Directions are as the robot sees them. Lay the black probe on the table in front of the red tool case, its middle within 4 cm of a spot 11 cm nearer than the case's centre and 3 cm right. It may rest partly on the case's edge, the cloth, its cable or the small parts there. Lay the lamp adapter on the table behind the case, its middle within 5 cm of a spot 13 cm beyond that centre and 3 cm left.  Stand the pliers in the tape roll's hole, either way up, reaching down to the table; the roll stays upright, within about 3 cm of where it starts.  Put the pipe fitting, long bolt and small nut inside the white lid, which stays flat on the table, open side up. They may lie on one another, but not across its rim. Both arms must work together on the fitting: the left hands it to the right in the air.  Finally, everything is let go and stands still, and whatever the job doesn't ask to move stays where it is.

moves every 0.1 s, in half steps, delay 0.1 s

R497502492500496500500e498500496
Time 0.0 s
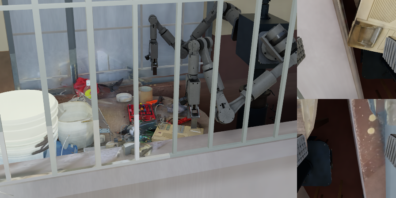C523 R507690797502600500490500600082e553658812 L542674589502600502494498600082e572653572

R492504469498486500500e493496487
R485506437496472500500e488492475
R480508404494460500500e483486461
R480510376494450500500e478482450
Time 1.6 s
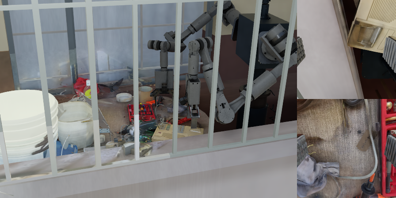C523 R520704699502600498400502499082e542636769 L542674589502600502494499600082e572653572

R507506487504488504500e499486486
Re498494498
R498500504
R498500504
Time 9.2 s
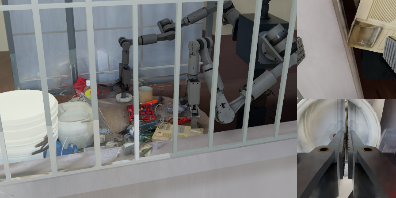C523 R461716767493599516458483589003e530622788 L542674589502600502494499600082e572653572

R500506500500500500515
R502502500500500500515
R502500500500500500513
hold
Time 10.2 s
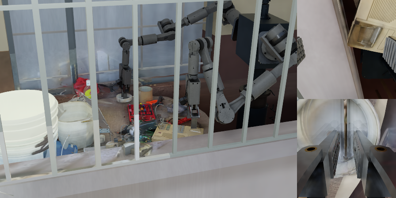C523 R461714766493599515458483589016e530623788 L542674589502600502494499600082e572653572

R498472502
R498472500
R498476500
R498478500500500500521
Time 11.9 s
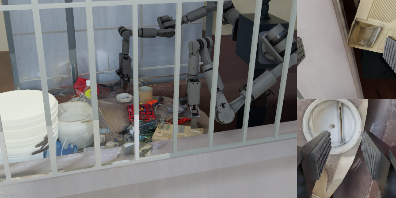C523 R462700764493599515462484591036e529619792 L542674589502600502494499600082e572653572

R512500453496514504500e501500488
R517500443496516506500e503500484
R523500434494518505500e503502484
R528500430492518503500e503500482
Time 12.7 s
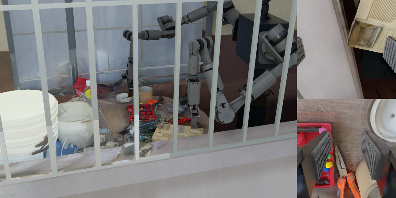C523 R474700735491599506494493600036e530619784 L542674589502600502494499600082e572653572

R556504422492524499500e506500478
R562504425492524497500e506500476
R566504429492522497500e506498480
R567506437494522498500e506498480
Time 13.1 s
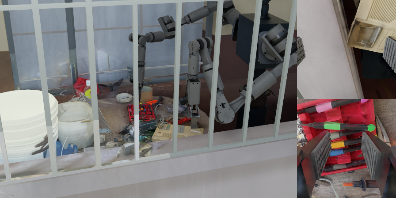C523 R488701719493600502513499599036e531619779 L542674589502600502494499600082e572653572

R569506443496524496500e506498478
R568506449496522496500e506498478
R564506457496518496500e505498482
R561506465498518496500e505498482
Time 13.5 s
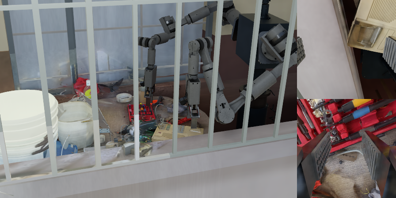C523 R502702707497600499531502595036e532619775 L542674589502600502494499600082e572653572

R555506470500516496500e505496482
R548506476500512496500e505496484
R537504483500510496500e503498490
R527504488500508498500e502498494
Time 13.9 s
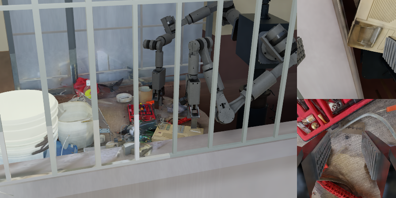C523 R513703702500600500541500591036e533618772 L542674589502600502494499600082e572653572

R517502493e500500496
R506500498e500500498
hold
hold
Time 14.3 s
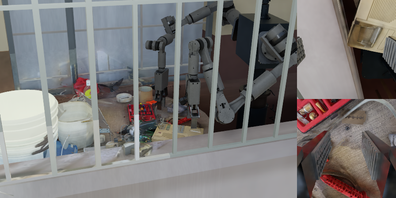C523 R515703701500600499542501591036e534618772 L542674589502600502494499600082e572653572

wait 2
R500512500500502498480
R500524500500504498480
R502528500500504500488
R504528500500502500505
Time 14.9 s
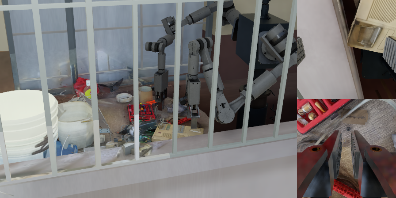C523 R515707701500600499544501590012e534620771 L542674589502600502494499600082e572653572

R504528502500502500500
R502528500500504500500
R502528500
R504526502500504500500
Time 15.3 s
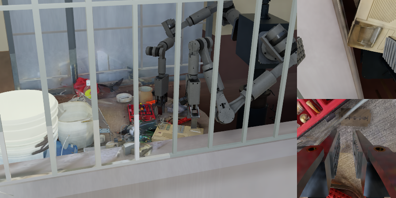C523 R515713701500600499546501589015e535623771 L542674589502600502494499600082e572653572

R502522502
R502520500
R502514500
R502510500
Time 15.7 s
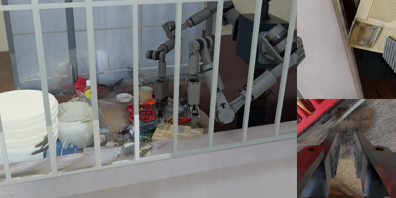C523 R516717701500600499548501588015e536625771 L542674589502600502494499600082e572653572

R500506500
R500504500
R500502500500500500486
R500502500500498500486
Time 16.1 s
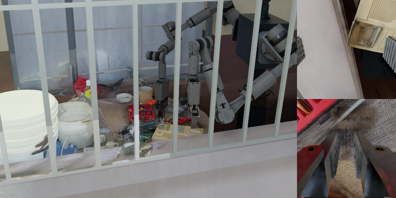C523 R516717701500600500548500588008e536625771 L542674589502600502494499600082e572653572

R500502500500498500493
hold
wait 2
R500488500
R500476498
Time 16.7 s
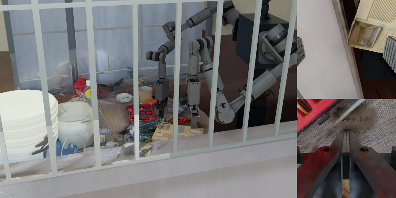C523 R516717701500600499547500588000e536625771 L542674589502600502494499600082e572653572

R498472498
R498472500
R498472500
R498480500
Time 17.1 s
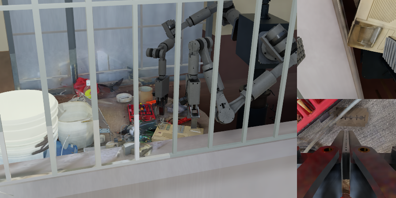C523 R516712702500600500547500588000e535623771 L542674589502600502494499600082e572653572

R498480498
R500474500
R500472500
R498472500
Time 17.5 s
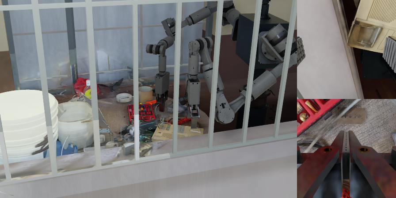C523 R516707702500600500547500588000e534620772 L542674589502600502494499600082e572653572

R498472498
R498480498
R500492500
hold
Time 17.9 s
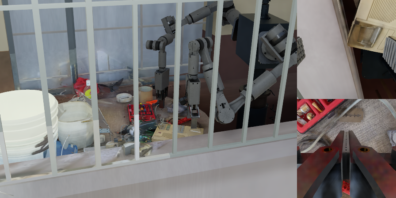C523 R516703702500600500547500588000e533618772 L542674589502600502494499600082e572653572

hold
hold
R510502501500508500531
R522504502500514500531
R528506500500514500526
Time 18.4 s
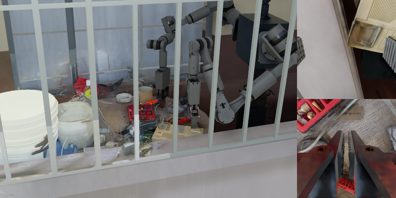C523 R518702701500600499552501585024e533619773 L542674589502600502494499600082e572653572

R528506502500514500507
R526506502500514500500
R526506502500514500500
R526506504500514500500
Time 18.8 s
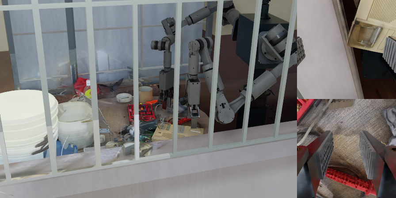C523 R524704701500600499562501579031e534621774 L542674589502600502494499600082e572653572

R526506504500514500500
R516504501500508500500
R514504501500506500500
R518504501500510500500
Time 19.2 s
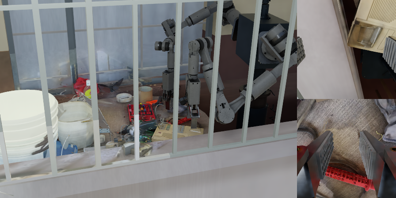C523 R527704702500600499568501573031e534623775 L542674589502600502494499600082e572653572

R518504501500510500500
R516504501500508500500
R516504501500508500500
R514504501500508500500
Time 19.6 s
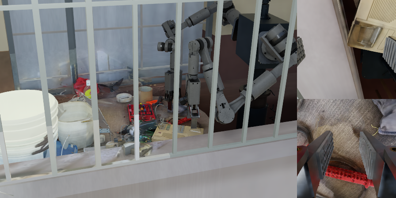C523 R531705702500600499573501568031e535625775 L542674589502600502494499600082e572653572

R510504501
R510502501500504500500
R510502501500506500500
R510502501500506498500
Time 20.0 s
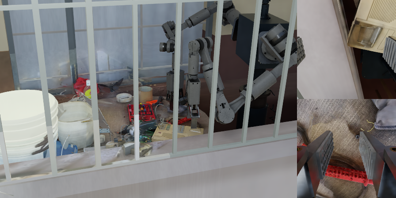C523 R533706703500600499576501565031e535626776 L542674589502600502494499600082e572653572

R508502501
R508502501500504500500
R508502501
R506502500500502500500
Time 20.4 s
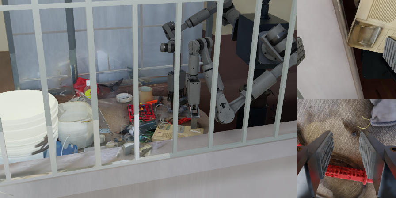C523 R535706703500600499578500562031e535627776 L542674589502600502494499600082e572653572

R506502500500504500500
R506500500
R506500500500502500500
R504502500
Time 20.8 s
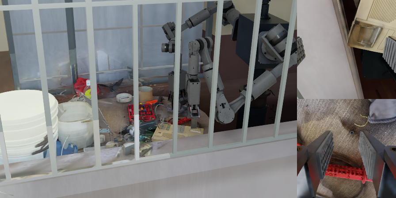C523 R536706703500600499580500561031e536627776 L542674589502600502494499600082e572653572

R504502500500502500500
R504500500500504500500
R506500500
R506502500500502500500
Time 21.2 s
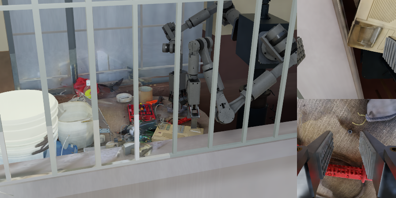C523 R537706703500600499581500559031e536628776 L542674589502600502494499600082e572653572

R504502500
R504502502500502500500
R506502500500504500500
R504500500
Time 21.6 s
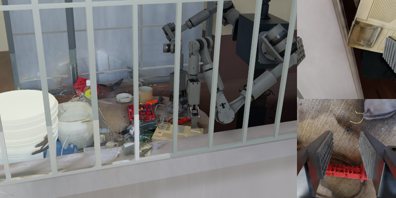C523 R538707703500600499582500557031e536628776 L542674589502600502494499600082e572653572

hold
hold
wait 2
R500512500500500500486
R500524502500500500486
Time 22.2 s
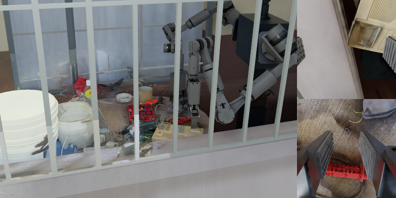C523 R538708703500600499582500557025e536629776 L542674589502600502494499600082e572653572

R502528502500500500492
R502528502
R502528502
R502520502
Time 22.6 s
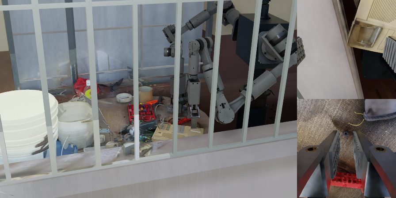C523 R538714703500600499582501557015e537632777 L542674589502600502494499600082e572653572

R502516500
R500518500
R500514500
R500510500
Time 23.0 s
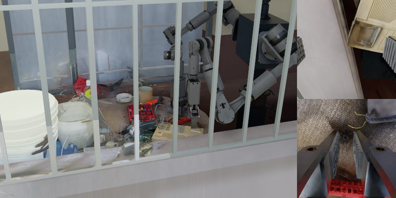C523 R538717703500600499582501557015e538633777 L542674589502600502494499600082e572653572

R500506500
R500504500
R500502500500500500485
R502502500500500500485
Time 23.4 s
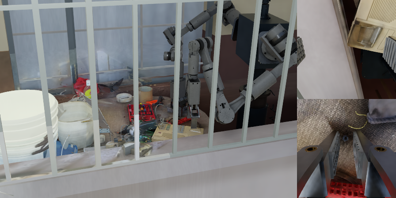C523 R539717704501600500582500557008e538634777 L542674589502600502494499600082e572653572

R500502500500500500492
R500504504500500500495
R502498502500498500495
R500500502500500500495
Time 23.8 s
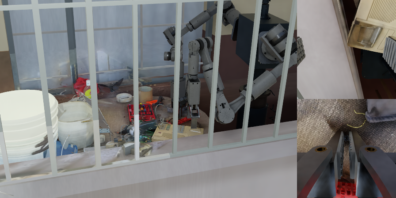C523 R539717703500600499582501557006e538634777 L542674589502600502494499600082e572653572

R500488500
R498476500
R496472500
R498472498
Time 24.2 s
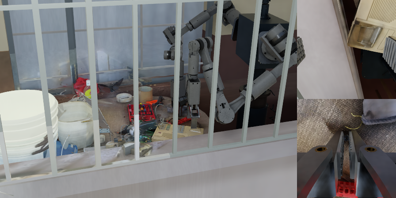C523 R539715704501600500582500557006e538632777 L542674589502600502494499600082e572653572

R498472498
R496478500
R496478500
R498474500
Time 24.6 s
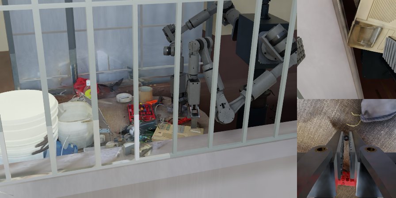C523 R539709704501600500582500557006e536630777 L542674589502600502494499600082e572653572

R498472498
R496472500
R496472500
R498478498
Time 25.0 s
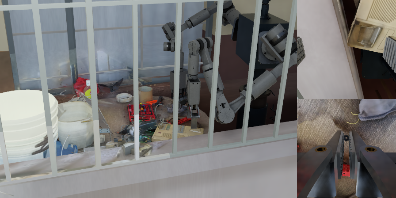C523 R538703704501600500582500557006e535627777 L542674589502600502494499600082e572653572

R498490498
hold
hold
hold
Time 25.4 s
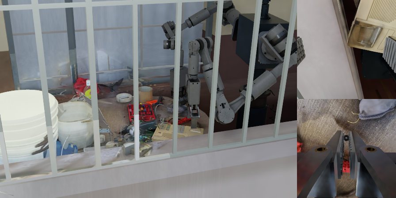C523 R538702704500600500582500557006e535626777 L542674589502600502494499600082e572653572

R496500502e500500502
R480500504500498502495e498498506
R459500507500494502495e495498512
R443502513498494504495e495498516
R426502520498494504495e492498523
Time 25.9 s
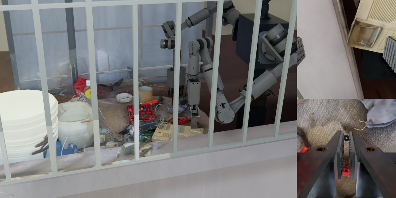C523 R530702705498600498580503560006e534625779 L542674589502600502494499600082e572653572

R411502529500492504495e492496523
R400502540502490506495e492496527
R396502550502488506495e491496531
R391502559502490506495e491496533
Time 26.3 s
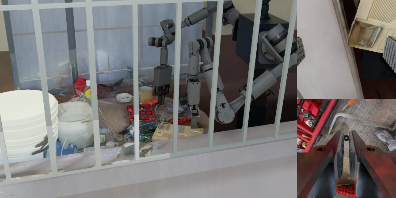C523 R509702713494600498574506567006e532624784 L542674589502600502494499600082e572653572

R388502573504488506495e491494537
R391502581505488506495e491492537
R394500590505488506495e493492538
R402500596506486504495e493494538
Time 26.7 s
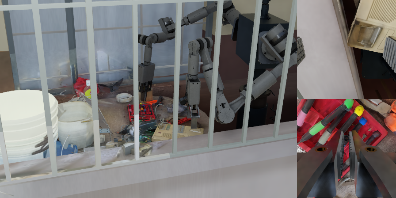C523 R485702730489599501565507575006e530623792 L542674589502600502494499600082e572653572

R412500601508488505495e495492536
R422500600508488505495e495492534
R432500595508488503495e496492530
R445500590508490501495e496492526
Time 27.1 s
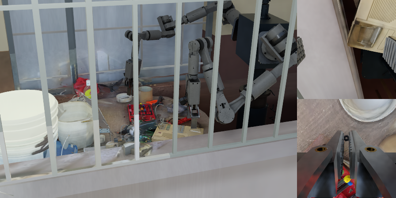C523 R467702751485599505557504582006e529622799 L542674589502600502494499600082e572653572

R458500579506492500495e498494522
R467500564504494500495e499496518
R476500546504496498495e499496512
R488500527e500496506
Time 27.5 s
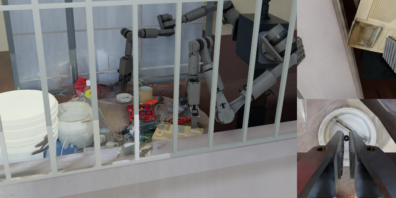C523 R460703765486599508552500585006e529621803 L542674589502600502494499600082e572653572

R497500510e500500506
hold
hold
hold
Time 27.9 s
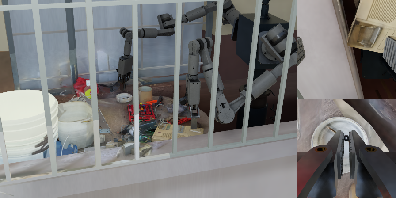C523 R459703767486599509552500585006e529621803 L542674589502600502494499600082e572653572

hold
R500512500
R498524500
R500528498
R502528500
R502528500
